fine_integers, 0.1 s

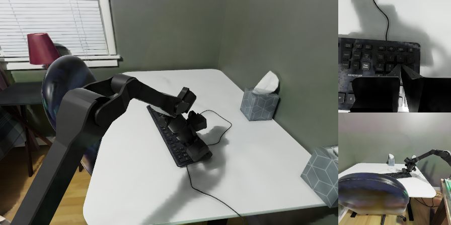R 519 -158 40, 35 -37 -86, -70 -71 2, 0. Camera 3 -265 507, 79 32 -52, 38 -93 1
51863,-15771,3963,26294,-10739,7001,0

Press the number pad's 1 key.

52148,-13409,4798,26249,-10739,7138,0
